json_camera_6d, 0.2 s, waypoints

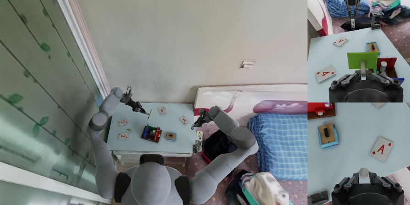R 349 197 1419, -31 41 86, 41 -76 51, 24. L -72 88 1394, 72 54 42, -29 80 -53, 10. Camera 1396, -2 -56 -83
{"right": {"position": [0.349, 0.197, 1.419], "rotation": [-0.858, -0.509, -0.070, 0.406, -0.756, 0.514], "gripper": 0.024}, "left": {"position": [-0.072, 0.088, 1.394], "rotation": [0.626, -0.263, -0.735, -0.289, 0.797, -0.531], "gripper": 0.010}}

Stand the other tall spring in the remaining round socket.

{"right": {"position": [0.320, 0.171, 1.378], "rotation": [-0.837, -0.545, -0.045, 0.454, -0.738, 0.499], "gripper": 0.010}, "left": {"position": [-0.073, 0.088, 1.394], "rotation": [0.625, -0.263, -0.735, -0.289, 0.797, -0.530], "gripper": 0.000}}
